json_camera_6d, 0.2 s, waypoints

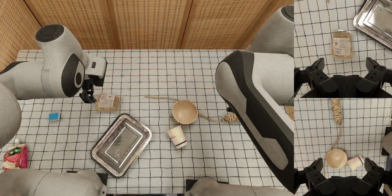R 266 -4 622, -1 43 90, -3 90 -43, 85. L -203 -32 752, 9 38 92, -9 92 -37, 85. Camera 866, 1 -38 -93
{"right": {"position": [0.266, -0.004, 0.622], "rotation": [0.999, 0.034, -0.009, -0.035, 0.904, -0.427], "gripper": 0.085}, "left": {"position": [-0.203, -0.032, 0.752], "rotation": [0.992, 0.049, -0.115, -0.089, 0.924, -0.373], "gripper": 0.085}}

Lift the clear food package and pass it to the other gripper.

{"right": {"position": [0.266, -0.004, 0.622], "rotation": [0.999, 0.034, -0.009, -0.035, 0.904, -0.427], "gripper": 0.085}, "left": {"position": [-0.194, -0.019, 0.805], "rotation": [0.986, 0.036, -0.164, -0.097, 0.921, -0.377], "gripper": 0.085}}
